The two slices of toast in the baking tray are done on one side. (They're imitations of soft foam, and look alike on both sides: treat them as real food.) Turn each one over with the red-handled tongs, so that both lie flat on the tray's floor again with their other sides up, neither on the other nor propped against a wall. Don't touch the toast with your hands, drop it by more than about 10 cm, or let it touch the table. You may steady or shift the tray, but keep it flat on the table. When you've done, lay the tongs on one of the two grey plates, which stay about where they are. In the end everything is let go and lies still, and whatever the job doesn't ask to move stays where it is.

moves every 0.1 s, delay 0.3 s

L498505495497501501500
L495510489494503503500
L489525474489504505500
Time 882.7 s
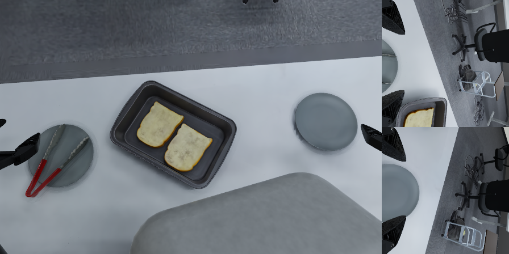C572 R612665314464559573590500544093e582656212 L395664308528558576594501465093e424653198

L484537463486505506500
L481546457485506506500e483482469
L480549456485506506500e485481470
L482552459485505506500
L485552465487504506500
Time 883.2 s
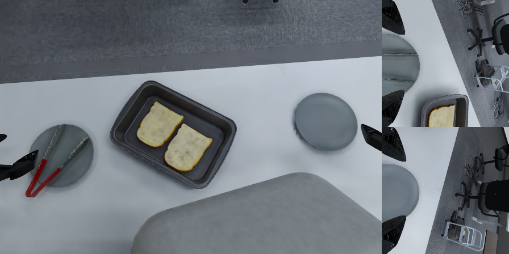C572 R612665314464559573590500544093e582656212 L391674297529571564591502458093e419649192

L494540481492503503500
L500529493496501500500
L501514500
L501504500
hold
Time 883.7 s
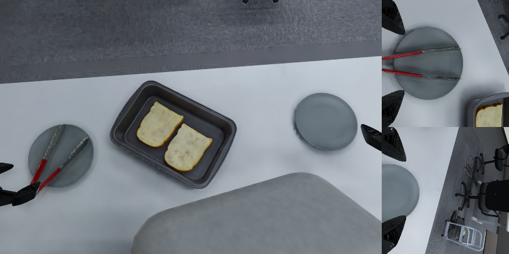C572 R612665314464559573590500544093e582656212 L384697282526584547587500452093e415643183

hold
L502505503
L504511506500498501500
L508522511500498500492
L512529514500499499492
L511526512500500499490
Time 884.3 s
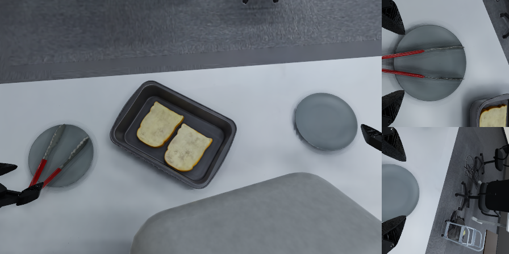C572 R612665314464559573590500544093e582656212 L385700282526585547588500452093e416644184

L509519509500500499494
L505513507500500500495
L504510506
L502505503500500500460
L501502501500500500460
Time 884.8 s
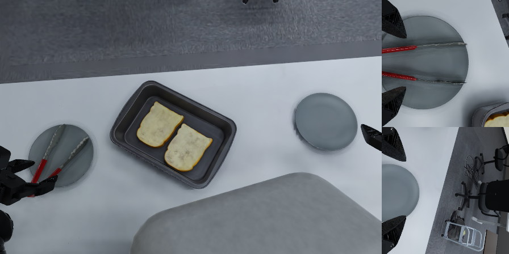C572 R612665314464559573590500544093e582656212 L388711288525584547588500453082e418647188

L500500501500500500460
L500500501500500500460
L500501500500500500460
L500501500500500500467
L500501500500500500477
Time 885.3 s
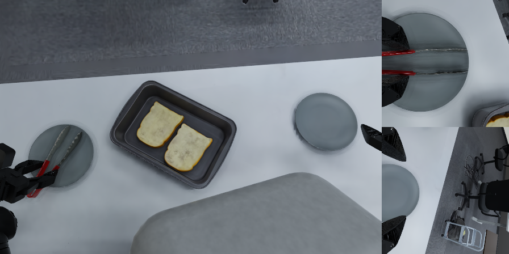C572 R612665314464559573590500544093e582656212 L389713289525584547588500453038e419648189

L500501499500500500477
L500501499500500500477
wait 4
L501492500
L502484500
L498471507504507506490
L492465514509514512490
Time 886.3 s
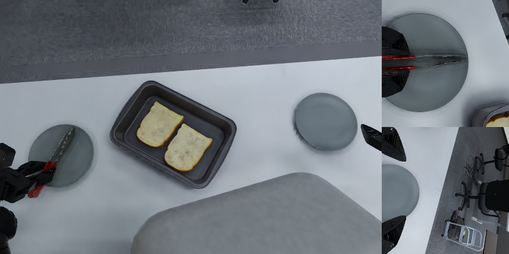C572 R612665314464559573590500544093e582656212 L389713289525584547588500453024e419647188

L492468518512519515490
L493474520513520516490
L496477521512520516490
L497479522512520516490
L499480524512520516490
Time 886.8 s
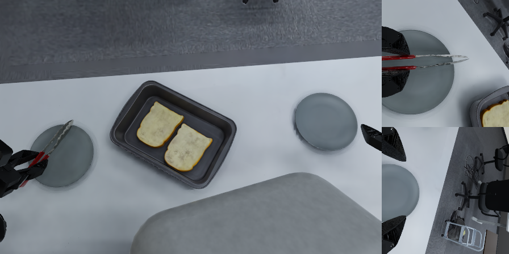C572 R612665314464559573590500544093e582656212 L388700295522582553575521437024e415644186

L501482524512520516490
L506481525512520516490
L508482524512520516490
L511481525512520516490
L513480526512520516490
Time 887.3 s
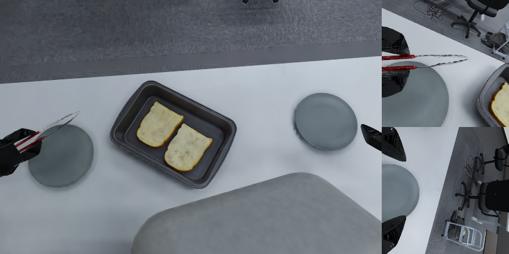C572 R612665314464559573590500544093e582656212 L387689308520574564538554425024e407639187

L517478527513521516490
L519479526513521517490
L522479524512520517490
L525478524512520516490
L528478523513521516490
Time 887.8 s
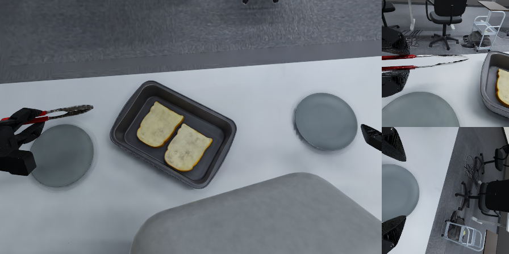C572 R612665314464559573590500544093e582656212 L393680321524565572492575434024e398634193

L529479521513521516490
L533481518512520516490
L535480517513521516490
L540481514513522516490
L540483512513521516490
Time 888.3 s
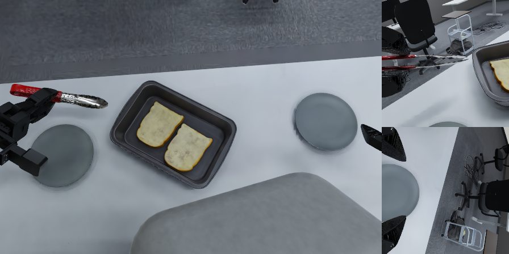C572 R612665314464559573590500544093e582656212 L406671332532558575449578462024e391628202

L543485509513521516490
L544487506513521516490
L546489503513521516490
L547492501513521516490
L547497497512520515514
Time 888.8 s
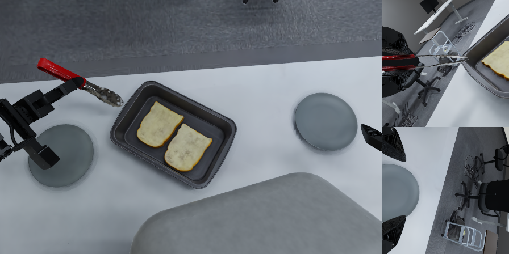C572 R612665314464559573590500544093e582656212 L424664339544552573421562503024e387624210

L545500495511519514500
L533506494507512508515
L522509496503505503507
L511507497
L505500499
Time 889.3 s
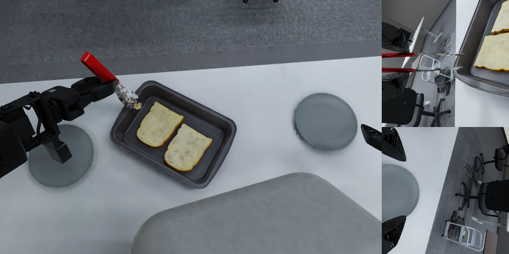C572 R612665314464559573590500544093e582656212 L445663339554551567416535541035e385621216

L501496502
L501497501
L501497501
L501497501
L500498501
L500498501
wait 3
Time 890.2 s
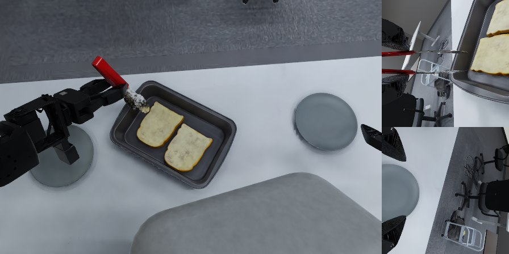C572 R612665314464559573590500544093e582656212 L449665338555551566416533544040e386622217

hold
L497508500499500498500
L494516499498500496500
L491532498496500495500
L491542498496500495500
L495538498497499497500
L499528498
L500518500497500495500
L498515501495500491500
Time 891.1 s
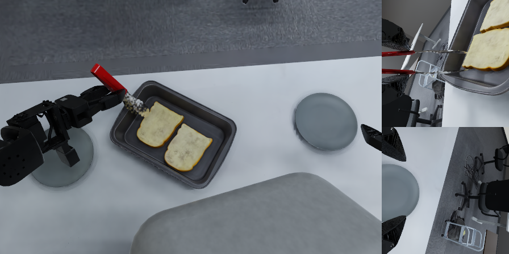C572 R612665314464559573590500544093e582656212 L446677338558549565419539543040e388625217

L497514502493500487500
L497517501490500484500
L499520500489499483500
L502520499489499482500
L504518497491500485500
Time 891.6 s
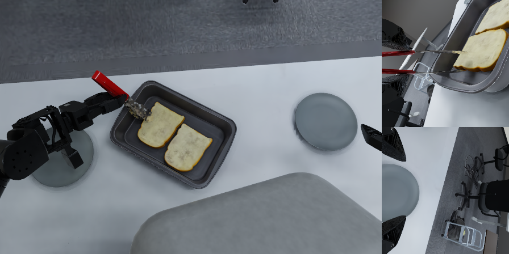C572 R612665314464559573590500544093e582656212 L446685338566544561426555540040e391630219

L504515498493500489500
L506508497496499493500
L509504496497499496500
L509502494496500494500
L508501494494501490500
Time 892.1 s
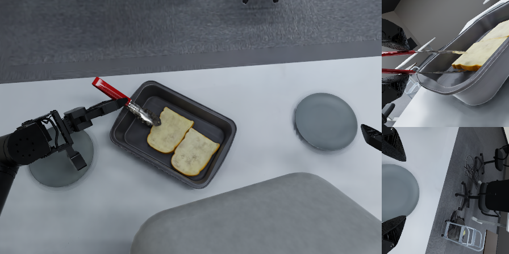C572 R612665314464559573590500544093e582656212 L447692338576535556443576530040e396634226

L505501496495500491500
L503500499497500494500
L501498499497500495500
L500496501497500495500
L502491499498500497500
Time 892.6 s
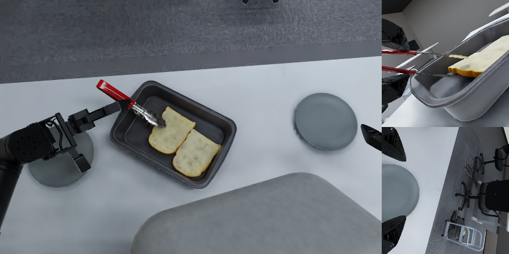C572 R612665314464559573590500544093e582656212 L450692336579529554452584525040e398636227

L504488498
L505486496499501499500
L506488494499501498500
L511488492500500500500
L515490489
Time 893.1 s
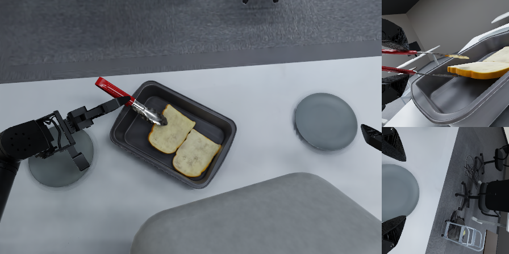C572 R612665314464559573590500544093e582656212 L450688336581526553457587523040e397635227

L516492488501501502500
L515497489502500503500
L510499493
L505501495
L501501498
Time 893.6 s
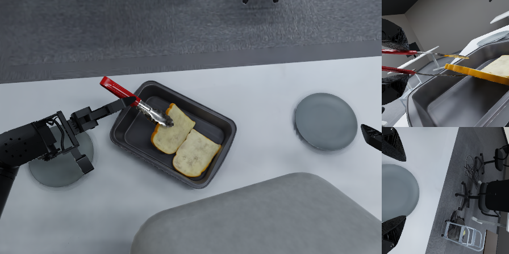C572 R612665314464559573590500544093e582656212 L456682333580527553455586524040e396635223

hold
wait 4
L499498501501500503484
L498496501503500506484
L496494502504501507464
L496494501503501507470
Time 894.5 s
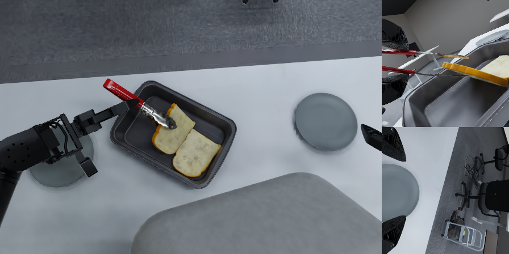C572 R612665314464559573590500544093e582656212 L458682332580528554454585524039e396635220

L498487501504500508473
L501480499505500508473
L506468496509500515473
L508460494512500522490
L514459491515502524490
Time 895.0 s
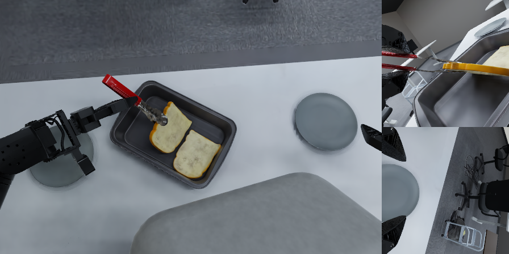C572 R612665314464559573590500544093e582656212 L457678332576535555444577529028e393632218

L515467491515502526490
L517477489515501526490
L518482489515502526490
L519494488514502526490
L518500490515502526490
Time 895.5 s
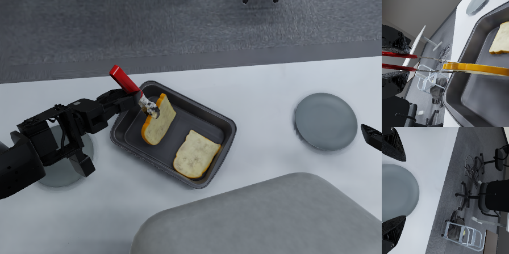C572 R612665314464559573590500544093e582656212 L461662330557550565418540541028e387624214

L521509488514502525490
L525515487514502525490
L526519486511502519490
L525520487507502513490
L515514492503501507514
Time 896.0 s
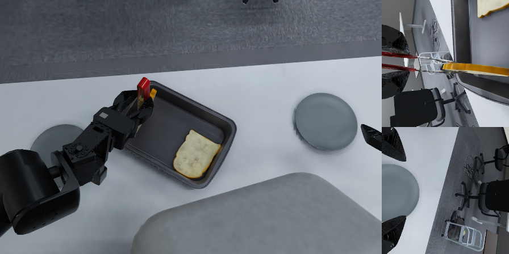C572 R612665314464559573590500544093e582656212 L468661326530553579412484544028e388625218

L510505495500501501513
L508504497501500501512
L513508494502500502500
L519512490501500503500
L520514489501500503500
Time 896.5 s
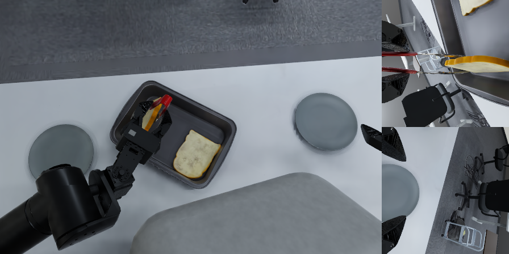C572 R612665314464559573590500544093e582656212 L476668322523550583416467544038e394633221

L522510489
L521509488499501499500
L510498495495501491500
L498489502491500484500
L482486512489498479500
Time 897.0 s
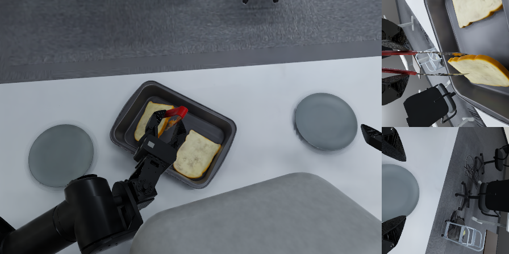C572 R612665314464559573590500544093e582656212 L485673317522550584418464543041e400639221

L475488516488498476500
L465496519487497477500
L465502519486498477500
L465509518486498477500
L466512516486498477500
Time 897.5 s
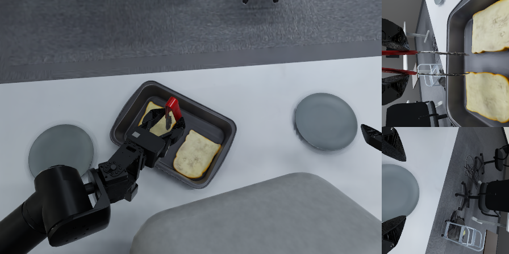C572 R612665314464559573590500544093e582656212 L484669318544553573413506548041e394633216

L468520511486498476500
L468523509486497476500
L470529503485498477500
L472531501486499478500
L480526501490499484500
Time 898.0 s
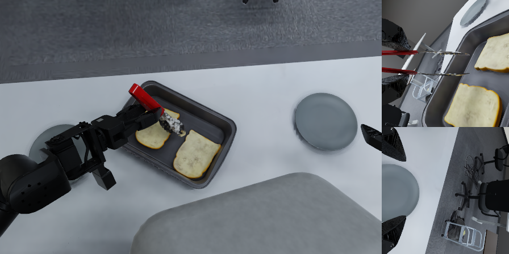C572 R612665314464559573590500544093e582656212 L472673323567543560428556540041e389627211

L487519501493499490500
L495508501496499495500
L497503502
hold
hold
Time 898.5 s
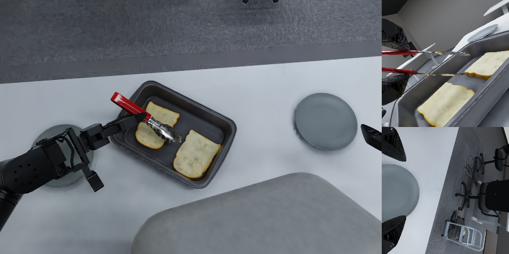C572 R612665314464559573590500544093e582656212 L462685322578531554449581527041e391631213

hold
L500508502499500498500
L500516504498500496500
L502521501498500497500
L504519500
L506513498
L507507497
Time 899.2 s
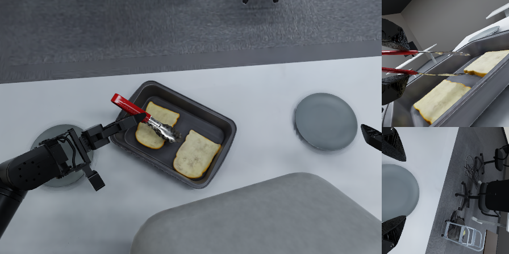C572 R612665314464559573590500544093e582656212 L462689323579529554452584525041e393633214

L508503496
L510503494
L510502493
L510501493
L509501494499500497500
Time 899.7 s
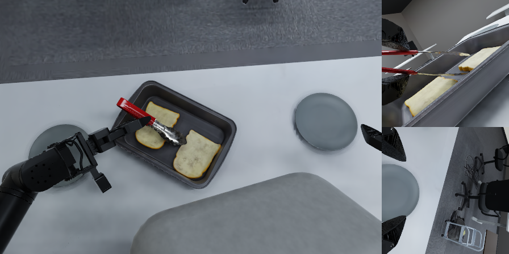C572 R612665314464559573590500544093e582656212 L465693323579529554452584525041e396636215

L508500495497500495500
L505500496497500495500
L502499498498501496500
L500497500498500496500
L498495501497500496500
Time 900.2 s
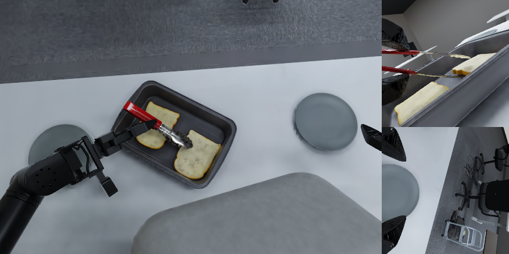C572 R612665314464559573590500544093e582656212 L470693320580527553456587523041e397637213

L503488499500500500500
L506481498503500505500
L508480494502500503500
L507483494
L510487493
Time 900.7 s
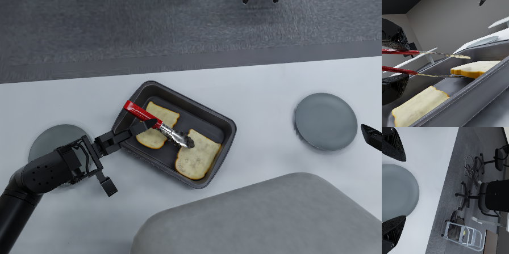C572 R612665314464559573590500544093e582656212 L471690320581525553459589521041e397636213

L514487491501501502500
L516491490502501503500
L515493491503500503500
L509498493
L504499496
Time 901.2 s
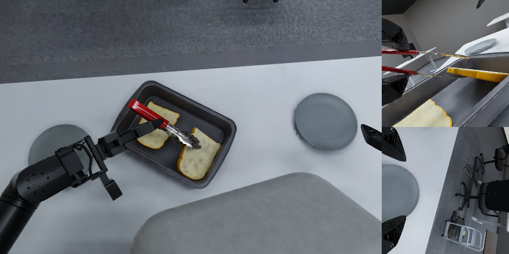C572 R612665314464559573590500544093e582656212 L476683317580527553456587522041e395634210

hold
hold
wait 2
L499499500501500503484
L498497501502500505484
L498495501503501506463
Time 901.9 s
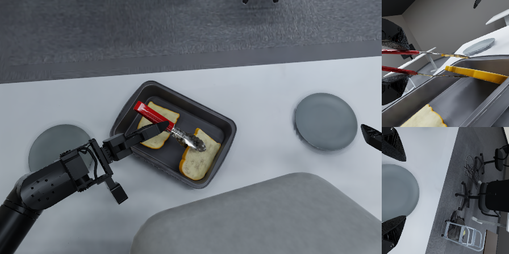C572 R612665314464559573590500544093e582656212 L479681315580528554454586524041e395634207

L497495501504501506470
L501487501504500507473
L503481500504500508473
L511467498508501515473
L516459498512501522490
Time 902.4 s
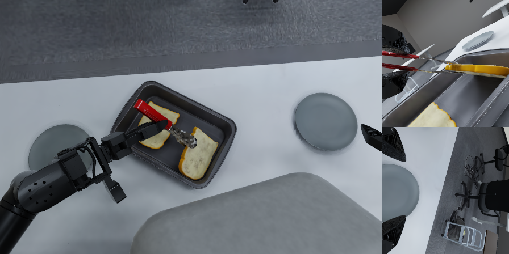C572 R612665314464559573590500544093e582656212 L478679315577533555446580528028e393632208

L524457496515502524490
L526463497515502526490
L530473495514503526490
L532477496515503525490
L532488496514503525490
